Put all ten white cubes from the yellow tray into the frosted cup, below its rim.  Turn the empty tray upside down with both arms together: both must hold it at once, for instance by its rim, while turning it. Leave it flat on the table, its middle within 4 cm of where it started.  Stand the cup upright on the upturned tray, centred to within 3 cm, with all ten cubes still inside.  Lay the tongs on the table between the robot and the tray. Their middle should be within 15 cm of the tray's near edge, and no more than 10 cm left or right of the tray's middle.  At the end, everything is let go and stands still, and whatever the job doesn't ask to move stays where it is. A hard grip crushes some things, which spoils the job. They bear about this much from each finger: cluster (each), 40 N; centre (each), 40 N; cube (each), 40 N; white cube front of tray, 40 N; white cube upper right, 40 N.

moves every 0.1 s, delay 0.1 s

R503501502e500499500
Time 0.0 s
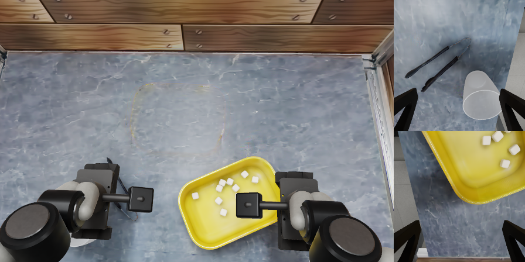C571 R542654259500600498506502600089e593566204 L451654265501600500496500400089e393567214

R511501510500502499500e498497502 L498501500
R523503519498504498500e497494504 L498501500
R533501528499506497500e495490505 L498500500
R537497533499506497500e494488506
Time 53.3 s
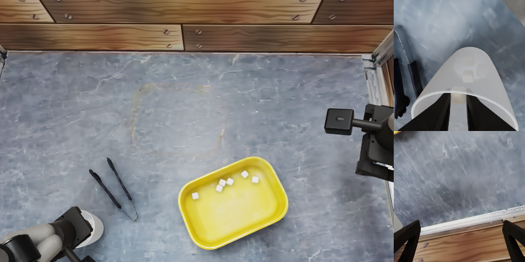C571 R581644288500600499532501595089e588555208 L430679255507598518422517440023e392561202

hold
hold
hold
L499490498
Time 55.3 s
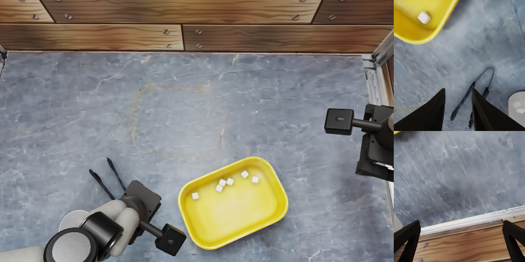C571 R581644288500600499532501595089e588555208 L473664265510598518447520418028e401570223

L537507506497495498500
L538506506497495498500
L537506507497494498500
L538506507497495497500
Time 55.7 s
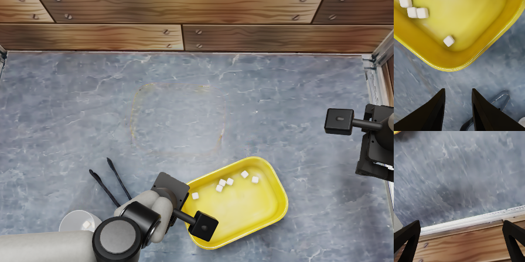C571 R581644288500600499532501595089e588555208 L487666269510598517455520413028e410580234

L538505506497495497500
L537506506497495498500e530520521
L538505507498495498500
L538504508498495498500
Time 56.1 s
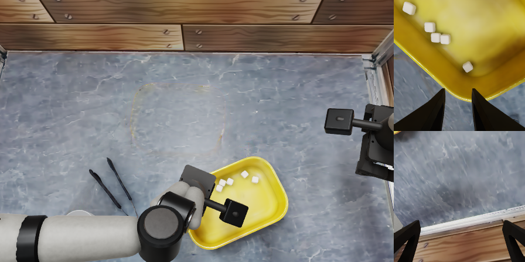C571 R581644288500600499532501595089e588555208 L500668273511598516463519409028e421588241

L538504509498495497500
L538505507498494497500
L537506506497494498500
L538508506497495498500
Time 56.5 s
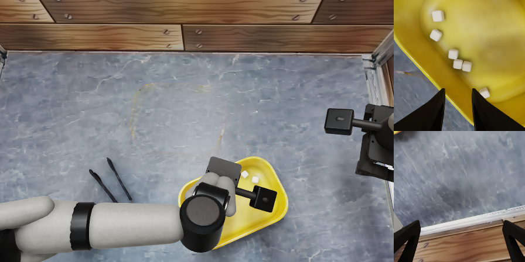C571 R581644288500600499532501595089e588555208 L513670277512598517471520406028e432595245

L538510506498495498500
L535511505498496498500
L527507503498497498500
L518509504
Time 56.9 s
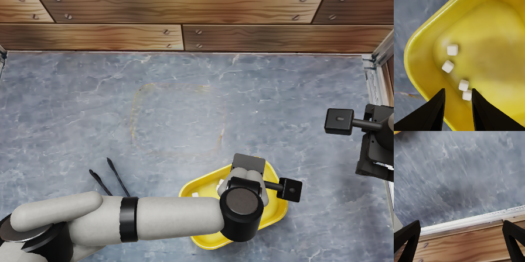C571 R581644288500600499532501595089e588555208 L527674280513598515478517404028e446602247

L512514503
L508516502
L508512501500500499500
L508509501
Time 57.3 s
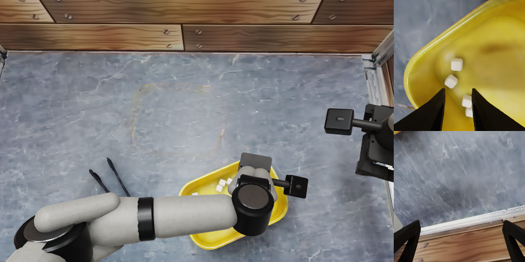C571 R581644288500600499532501595089e588555208 L530679281513598515480517404028e450605246

L507508501
L506506501
L505504501
L505504501500500499500
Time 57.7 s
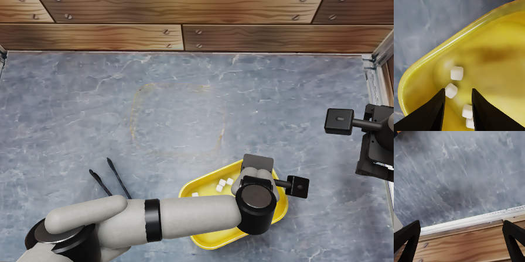C571 R581644288500600499532501595089e588555208 L532683281513598515480517404029e452607246

L504504502
L504504502
L504502501
L504500500
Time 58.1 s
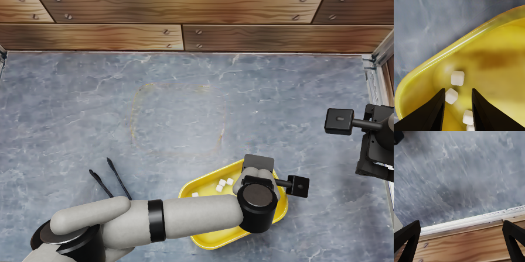C571 R581644288500600499532501595089e588555208 L532684282513598515480517403029e453608245

L503499500
hold
hold
hold
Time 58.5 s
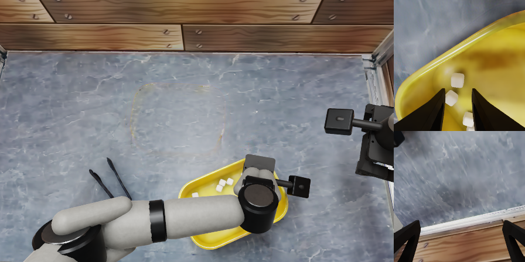C571 R581644288500600499532501595089e588555208 L533684282513598515480517403029e454608245

L501504502
L502508504500502499500
L501511503
L500511501
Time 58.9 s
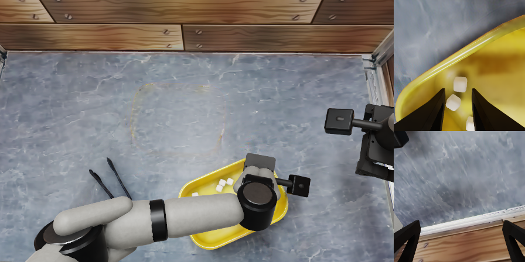C571 R581644288500600499532501595089e588555208 L533686283514598515479518404029e454609245

L501511500
L502511500
L502507500
L501503499
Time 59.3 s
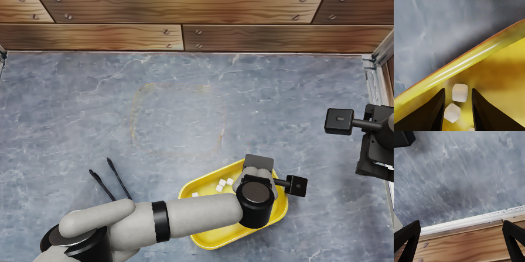C571 R581644288500600499532501595089e588555208 L533691283514598514479517404029e455611244

L501500500500500500495
L501501500500500500495
L500501500500500500490
L500501499500500500490
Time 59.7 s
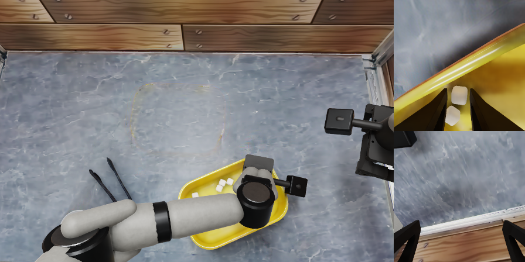C571 R581644288500600499532501595089e588555208 L534691283514598514479517404021e456611244

L500500500500500500490
L500500500500500500492
L500500500500500500493
L500500499500500500495
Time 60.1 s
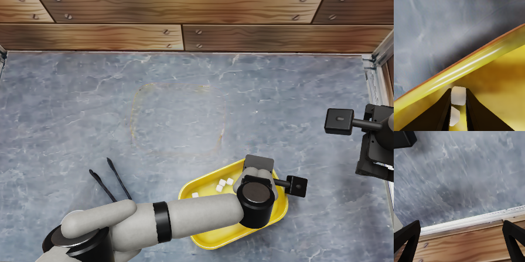C571 R581644288500600499532501595089e588555208 L534691283514598515479517404015e456611244

L500500500500500500495
L498489499500500500505
L498477498
L497461497
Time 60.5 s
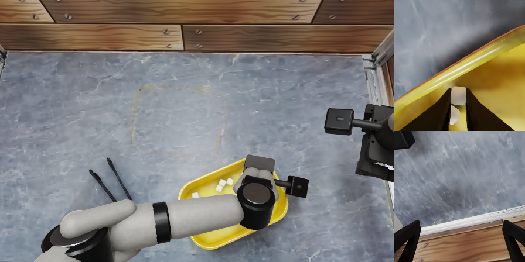C571 R581644288500600499532501595089e588555208 L535687282516598515478519404015e454609245

L493454497
L493450498
L494450499
L494455501
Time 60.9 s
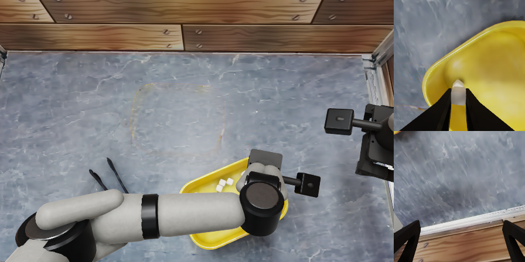C571 R581644288500600499532501595089e588555208 L534670281516598515478518404015e451601248

L496460501
L496478500
L496493500
L496502498
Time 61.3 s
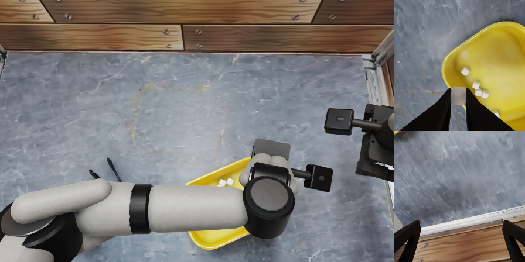C571 R581644288500600499532501595089e588555208 L534657282516597516478520404015e450593250

L496502498
L497502497
L497502497
L497501498
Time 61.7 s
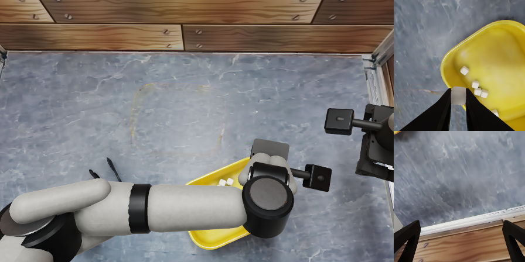C571 R581644288500600499532501595089e588555208 L533657282516598515478519404015e450593250

L498501499
hold
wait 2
L497501500500500501500e499498500
L488505502499501502500e493497500
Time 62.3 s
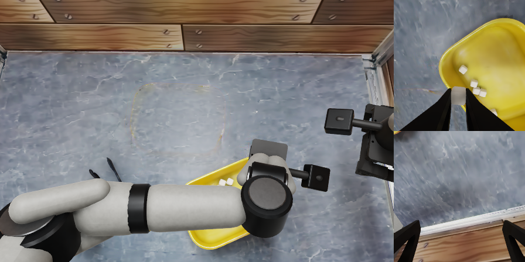C571 R581644288500600499532501595089e588555208 L533657282515598514479517404015e448593250

L475510505499502504500e484495498
L461516506499503505500e474493496
L449518506499503506500e467490494
L437518506498503507500e461486491
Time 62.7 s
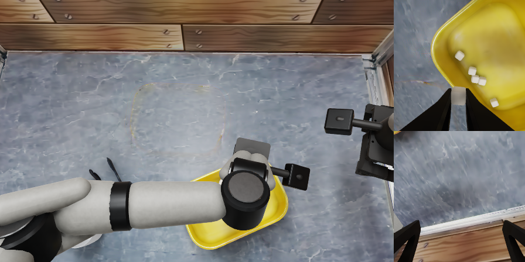C571 R581644288500600499532501595089e588555208 L522662283511599512475514404015e442591249

L428518503496502508500e457482487
L421516498495501508500e455478482
L417513492494501507500e453475477
L414508486493501506500e453472471
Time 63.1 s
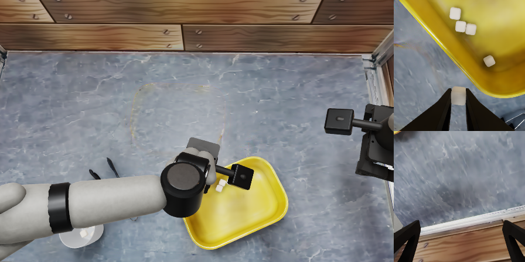C571 R581644288500600499532501595089e588555208 L494669284501600506470506405015e425584244

L414503481493499506500e455470466
L417499475492498504500e459469462
L424495469492498502500e464468459
L430492466493497502500e470469456
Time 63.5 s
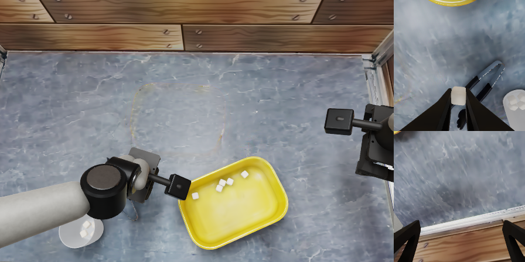C571 R581644288500600499532501595089e588555208 L462670276495600495470494405015e408572232

L440489464493496500500e475471456
L451488464494496498500e481474457
L459488466495495498500e486477459
L468488469495496498500e490481464
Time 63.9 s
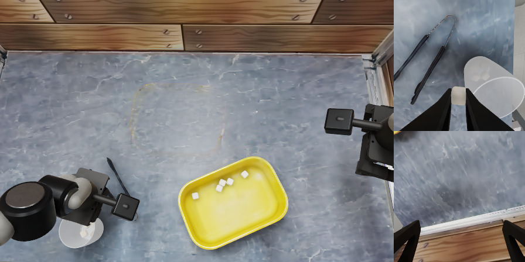C571 R581644288500600499532501595089e588555208 L439667263495599485474485405015e397561216

L477489475496497498500e494485470
L484492481498497498500e496489477
L492496488e498493486
L497499495e500497494
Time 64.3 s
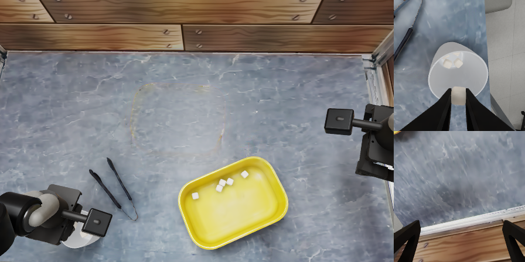C571 R581644288500600499532501595089e588555208 L429663253498598480479480404015e394556205

hold
hold
hold
hold
hold
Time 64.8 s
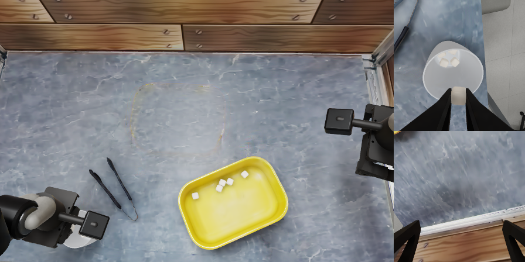C571 R581644288500600499532501595089e588555208 L429663253499598480478480404015e394555204

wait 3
L501510499
L501521497
L500530494
L499533492
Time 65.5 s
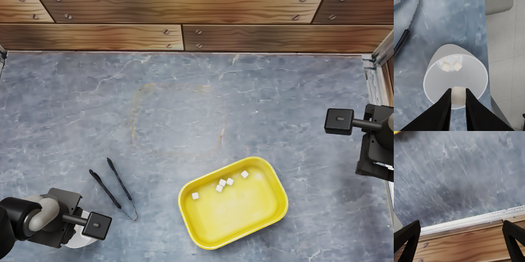C571 R581644288500600499532501595089e588555208 L430669252500598481478481404015e394558206

L499528494
L500524494
L500516497
L499509498
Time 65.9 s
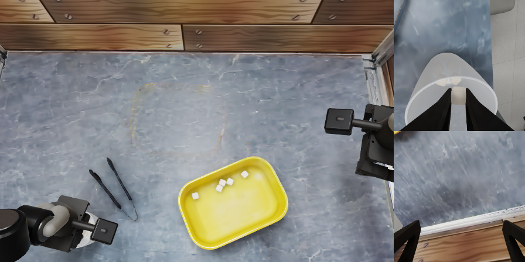C571 R581644288500600499532501595089e588555208 L430677251500598480478481404015e394562210

L499504500500500500514
L498502500500500501508
L498502500
hold
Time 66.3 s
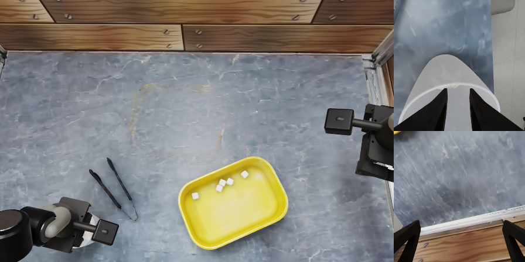C571 R581644288500600499532501595089e588555208 L430678250500598480478481404024e394563210

hold
hold
L500489503
L500477505501501500500
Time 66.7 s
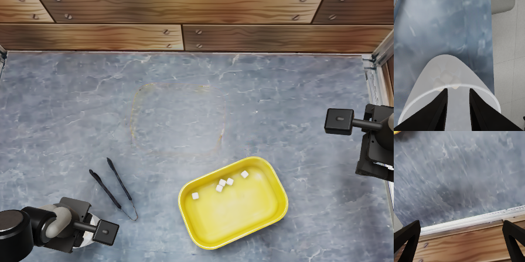C571 R581644288500600499532501595089e588555208 L430678250499598480478480404023e394563210

L507458513504505500500
L510447517507508500500
L521459519508509500500
L526476517506506500500
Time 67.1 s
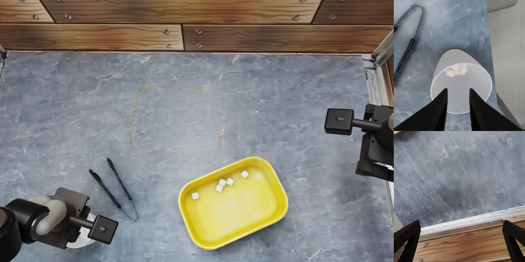C571 R581644288500600499532501595089e588555208 L434663255498599486470487405023e395557206

L531486514505506500500
L524489510503505500500
L524495512504505500504
L528501513504505500500
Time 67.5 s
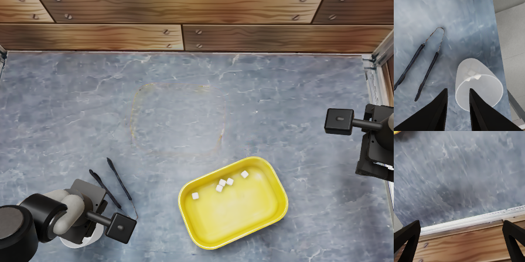C571 R581644288500600499532501595089e588555208 L444659259497600492464492407024e397556210

L537503515505507500500
L528502510504505499500
L529502508504505499500
L530503512505505500500
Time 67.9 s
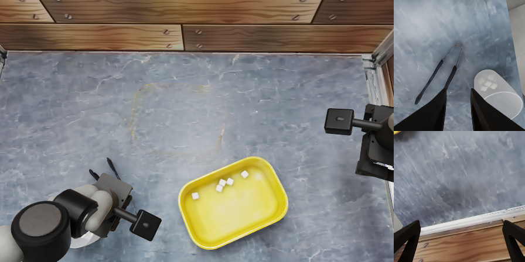C571 R581644288500600499532501595089e588555208 L455660263497600498458497409026e400560219

L539505514506507499500
L528503510504505499500
L526504510504504500500
L530504513505505500500
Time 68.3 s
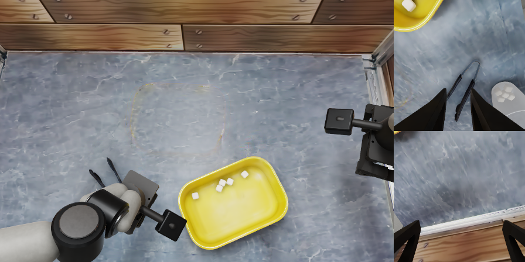C571 R581644288500600499532501595089e588555208 L467662266497600504452502413026e405565227

L538505514505507499500
L528503509503505499500
L526503510504504499500
L530504512505505500500
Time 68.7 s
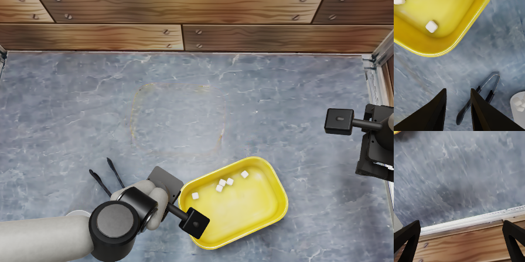C571 R581644288500600499532501595089e588555208 L478664269498600509445506416026e411569234

L538505514506506499500
L529502508504505499500
L527503509503504499500
L531503513504505500500
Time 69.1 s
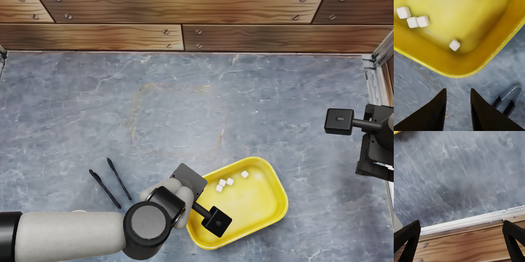C571 R581644288500600499532501595089e588555208 L490666273500599515440512421026e419574241

L538504513505506500500
L529502507503505499500
L526504507503504499500
L528505511504505500500
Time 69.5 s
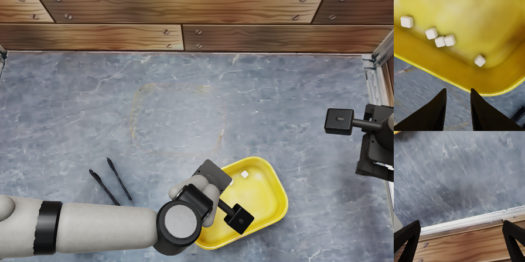C571 R581644288500600499532501595089e588555208 L501668277501598521435517426026e428578245

L538505511505506500500
L529503505503505500500
L526507506502505500500
L527511510503505500500
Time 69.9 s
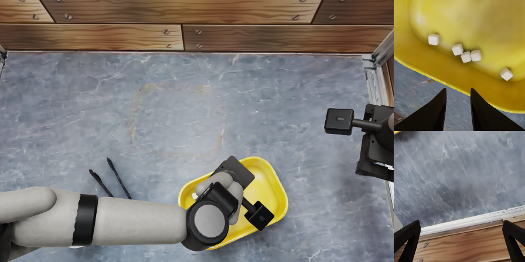C571 R581644288500600499532501595089e588555208 L513670281503596527430522432026e437582248

L531513510504505500500
L528508504503505499500
L518512502501504499500
L510517504
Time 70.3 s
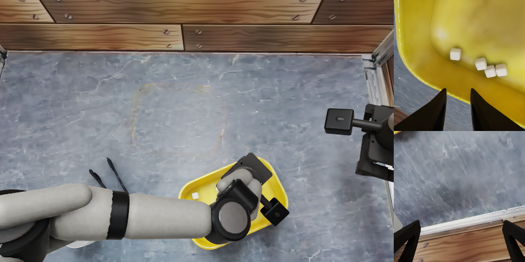C571 R581644288500600499532501595089e588555208 L524674284506595531426525437026e445587250

L506518503500501501500
L507514501
L508510500
L505508501501502499500
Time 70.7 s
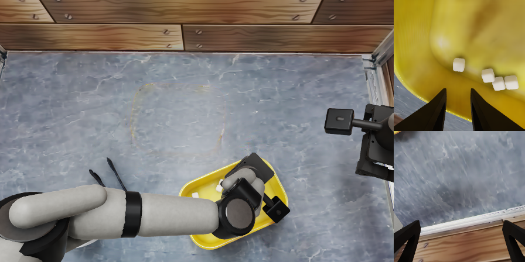C571 R581644288500600499532501595089e588555208 L525679285505595531426525437026e448590249

L503507501
L503506500
L503506500
L504505501
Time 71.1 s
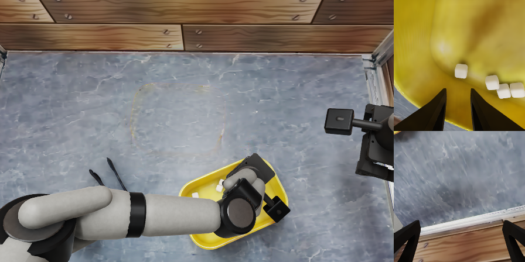C571 R581644288500600499532501595089e588555208 L526682286506595532426526438026e449592249

L504506501
L503504500
L502502499
hold
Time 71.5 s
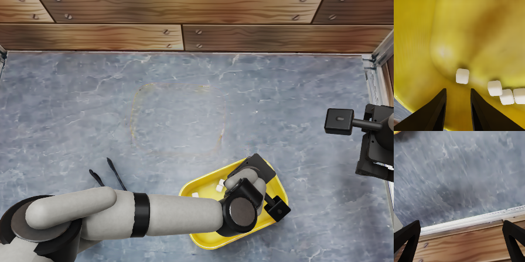C571 R581644288500600499532501595089e588555208 L527684286506595532426525438026e450594249

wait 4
L500504500500503500509
L500507500500506500509
L499510501500504500505
L498511502
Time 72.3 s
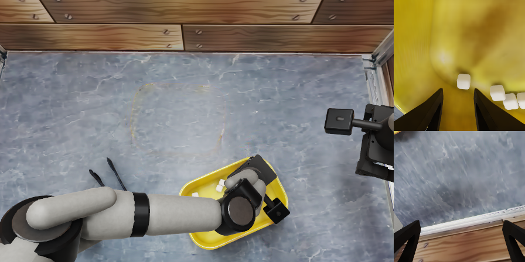C571 R581644288500600499532501595089e588555208 L528686286508594532422526443034e450595249

L498512502
L501511500
L502507499
L501503499
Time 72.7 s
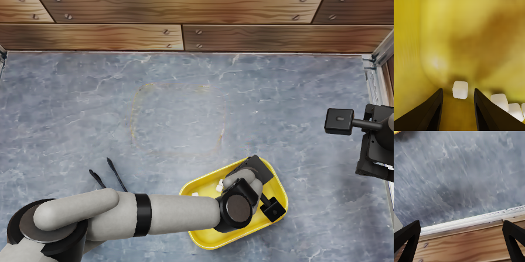C571 R581644288500600499532501595089e588555208 L527690287508594532422526442034e451597248

L500501500500500500495
L500502501500500500495
L500502500500500500490
L500501500500500500490
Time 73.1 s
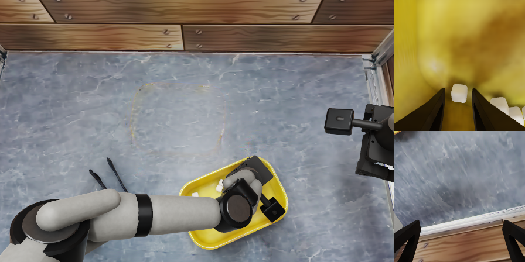C571 R581644288500600499532501595089e588555208 L527691287508594532422526442028e451597248

L500499500500500500490
L500499500500500500490
L500500500500500500491
L500500500500500500493
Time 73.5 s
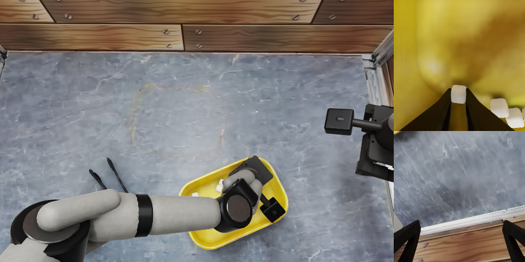C571 R581644288500600499532501595089e588555208 L527691287508594532422526443015e451597248

L500500500500500500495
L500499500500500500495
L499488498500500500505
L499476496
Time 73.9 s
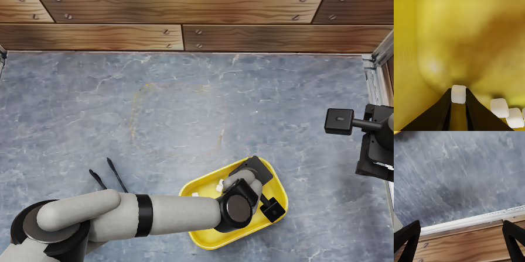C571 R581644288500600499532501595089e588555208 L528690286509594532422526443015e451595248

L498459495
L492451496
L492452499
L494455502
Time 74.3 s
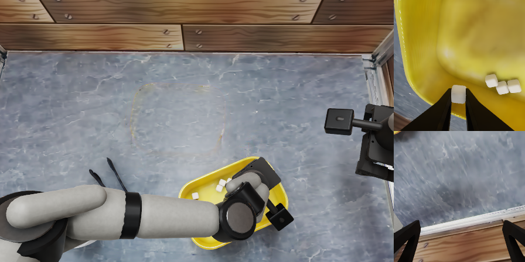C571 R581644288500600499532501595089e588555208 L528675282509594531421526444015e447588250

L495474503
L496491503
L496501501
L496501501
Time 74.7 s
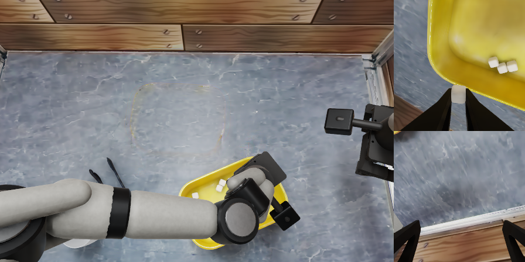C571 R581644288500600499532501595089e588555208 L528666283510594533421527445015e445581250

L496500501
L496501501
L497501501
hold
hold
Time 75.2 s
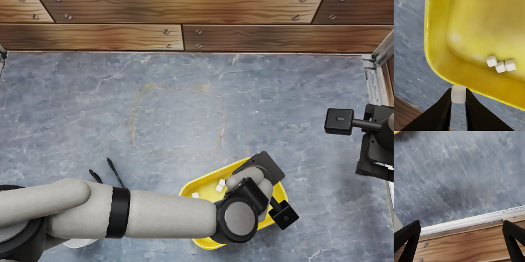C571 R581644288500600499532501595089e588555208 L527666283509594532421526444015e445581250

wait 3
L496500501e498499500
L485502502500500502500e491498498
L470505504499501504500e481495496
L454508503498502505500e471493492
